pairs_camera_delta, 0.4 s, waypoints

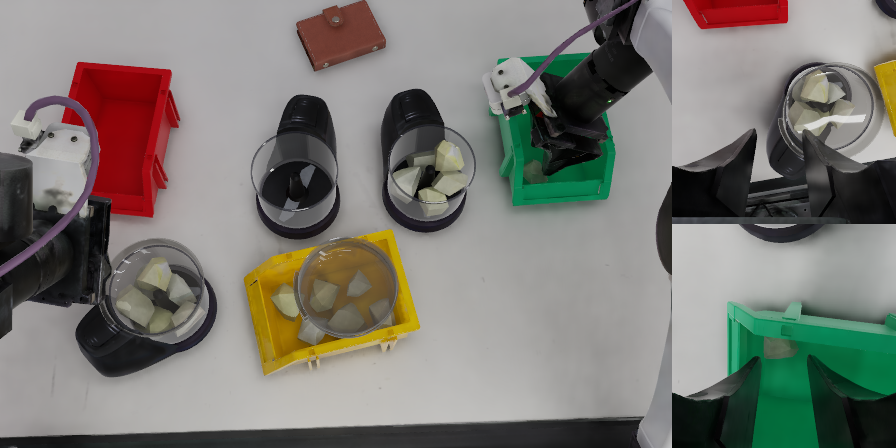R 252 -87 902, -49 50 72, -19 -86 47, 41. L -250 36 733, 10 -24 97, 99 16 -6, 40. Camera 868, 0 -36 -93

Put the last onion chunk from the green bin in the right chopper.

R: position x=-3 y=+15 z=+25 rotation rx=-3.6 ry=+0.3 rz=-0.9 grip=-1 | L: rotation rx=+0.0 ry=+0.1 rz=+0.0
